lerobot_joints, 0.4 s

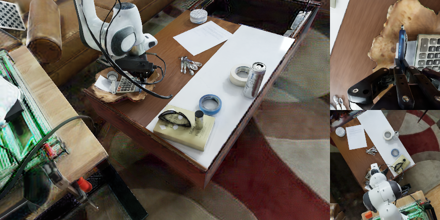R joints 4 67 -1 -116 -16 184 -20, 460 52 62, -1 0 -100, -63 78 1, 8. Camera 153 -582 725, 32 52 -79, 77 -63 -10
{"j1.pos": 4.3, "j2.pos": 67.1, "j3.pos": -1.0, "j4.pos": -116.1, "j5.pos": -15.9, "j6.pos": 184.0, "j7.pos": -20.1, "grip.pos": 9}

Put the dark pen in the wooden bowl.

{"j1.pos": 4.3, "j2.pos": 67.1, "j3.pos": -1.0, "j4.pos": -116.1, "j5.pos": -15.9, "j6.pos": 184.0, "j7.pos": -20.1, "grip.pos": 21}
